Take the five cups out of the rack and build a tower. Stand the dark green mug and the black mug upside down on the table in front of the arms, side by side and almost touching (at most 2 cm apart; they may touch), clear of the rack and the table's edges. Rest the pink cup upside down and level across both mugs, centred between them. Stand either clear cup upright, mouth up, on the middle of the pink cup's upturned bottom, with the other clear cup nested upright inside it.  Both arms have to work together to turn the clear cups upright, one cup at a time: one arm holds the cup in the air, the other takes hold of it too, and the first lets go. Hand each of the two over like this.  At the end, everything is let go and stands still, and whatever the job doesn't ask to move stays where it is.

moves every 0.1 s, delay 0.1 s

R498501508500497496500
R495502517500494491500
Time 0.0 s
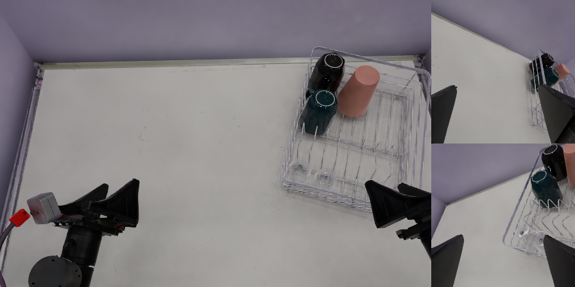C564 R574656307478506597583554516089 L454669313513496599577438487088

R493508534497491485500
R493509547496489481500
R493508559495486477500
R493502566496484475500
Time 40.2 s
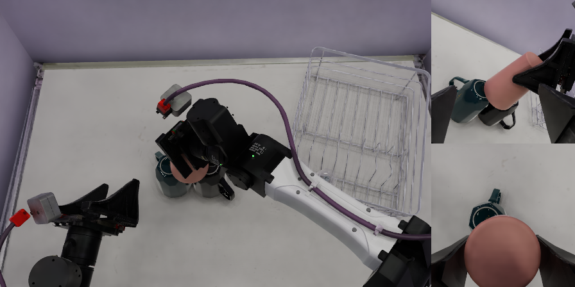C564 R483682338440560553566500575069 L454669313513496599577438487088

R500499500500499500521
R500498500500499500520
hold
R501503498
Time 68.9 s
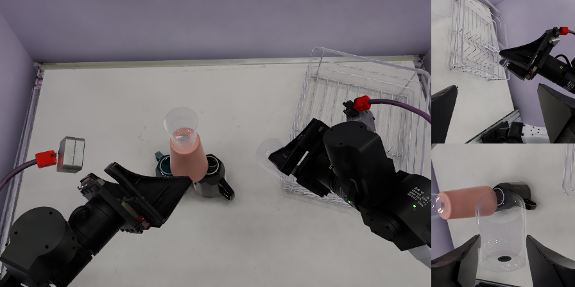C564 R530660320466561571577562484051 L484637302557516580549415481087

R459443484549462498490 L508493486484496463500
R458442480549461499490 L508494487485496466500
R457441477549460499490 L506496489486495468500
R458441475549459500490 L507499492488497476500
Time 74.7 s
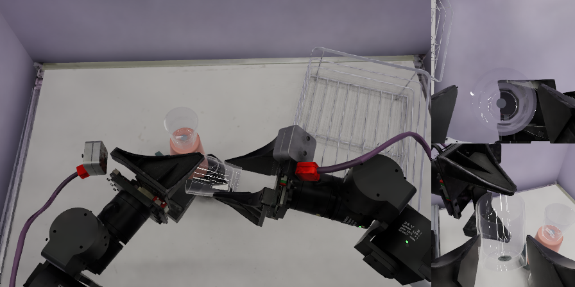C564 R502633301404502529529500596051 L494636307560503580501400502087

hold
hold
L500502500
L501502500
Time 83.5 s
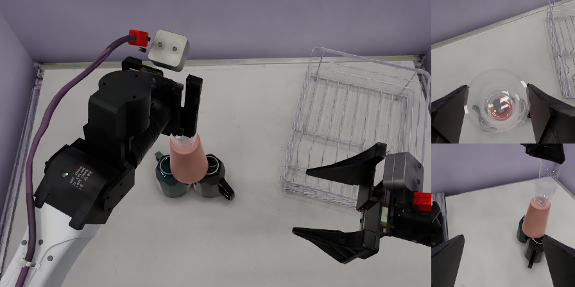C564 R531632292404500529529500596088 L486634340532536588594500466063

hold
L500503501500499500490
L501505502501499499490
L501508502
L501507501
L501502500
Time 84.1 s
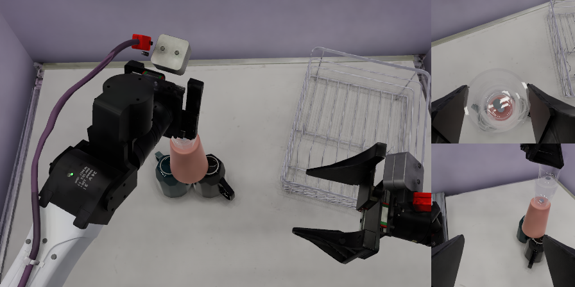C564 R531632292404500529529500596088 L486638341532537587594501466063

L501500500
L500500500
L501501500
L501503500
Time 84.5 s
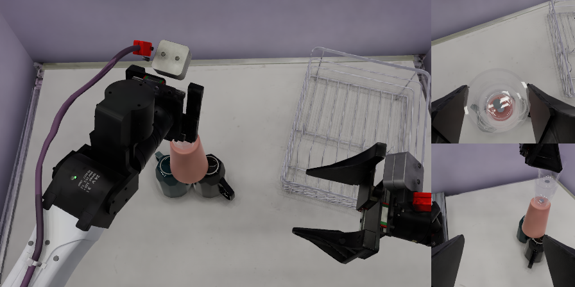C564 R531632292404500529529500596088 L486640341532536588594501466063

L501503501
L501503500
L501503500
L501503500
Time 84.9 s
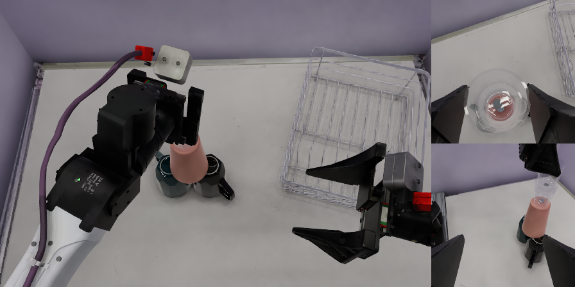C564 R531632292404500529529500596088 L486642341532536588594501466063

L501502500
L501502500
L501503500
L501502500
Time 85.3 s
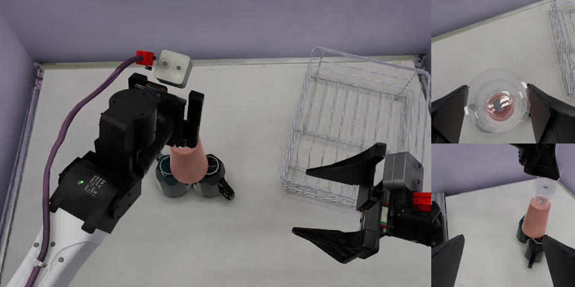C564 R531632292404500529529500596088 L486645341532536588594500466063

L501503499
L501503499501500499490
L501505499500500500490
L501503499
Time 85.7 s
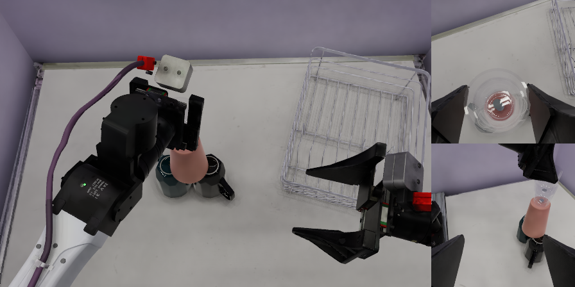C564 R531632292404500529529500596088 L486647340532536588594500466063

hold
hold
hold
hold
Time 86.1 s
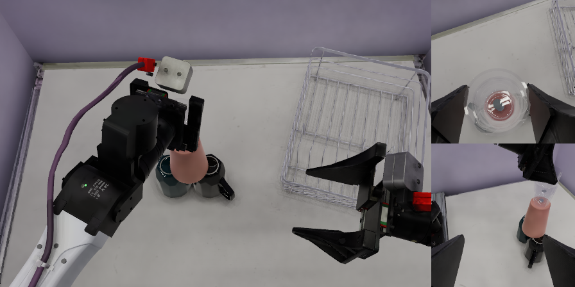C564 R531632292404500529529500596088 L486647340532536588594501466063

hold
L501500499500500500526
L501500500500500500526
L500500500500499500525
hold
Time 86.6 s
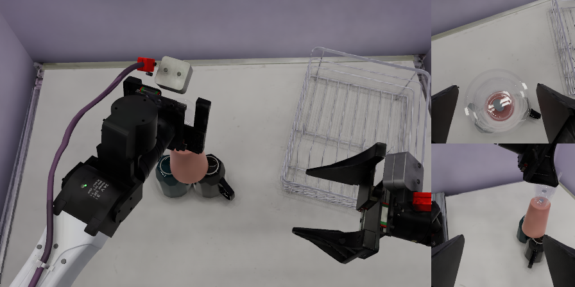C564 R531632292404500529529500596088 L486647340532536588594500466086

hold
hold
hold
L497501492
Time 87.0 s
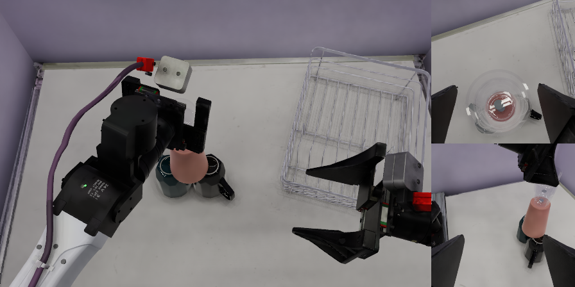C564 R531632292404500529529500596088 L486647341531535588594501466087

L494501485498500501500
L489499473497500501500
L487495464497500501500
L485495458496500502500
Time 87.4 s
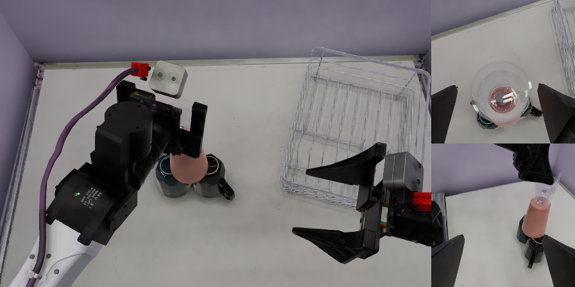C564 R531632292404500529529500596088 L484645337531535589594501467087

L484497456496500502500
L485499459495499502500
L486503463494499502500
L490504471495500502500
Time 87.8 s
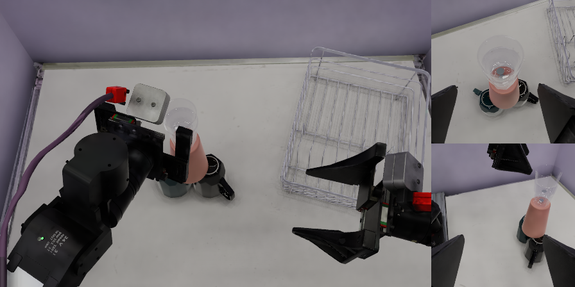C564 R531632292404500529529500596088 L479639324532532589594501466087

L493504478496500501500
L497507487496500501500
L500510493495500502500
L501513497495500502500
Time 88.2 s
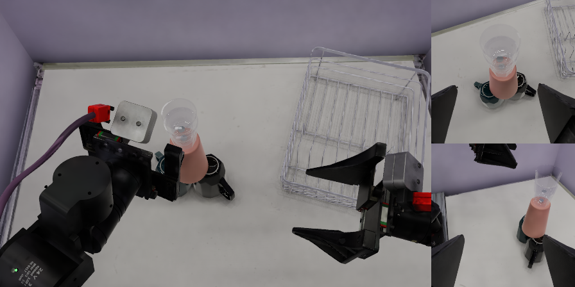C564 R531632292404500529529500596088 L477636317532531590594501466087

L502514499495500502500
L502512500495500502500
L502511500495500502500
L502510500496500501500
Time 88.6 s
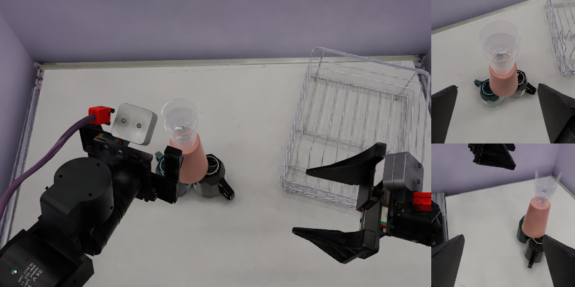C564 R531632292404500529529500596088 L477637317532532589594501466087

L502507501497500501500
L501503501
hold
hold
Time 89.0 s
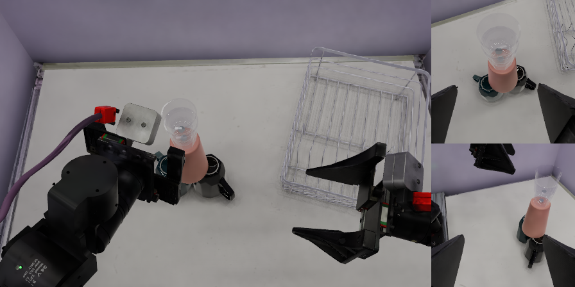C564 R531632292404500529529500596088 L477640317531536588594501466087

hold
L500498500
L500498500
L500498500
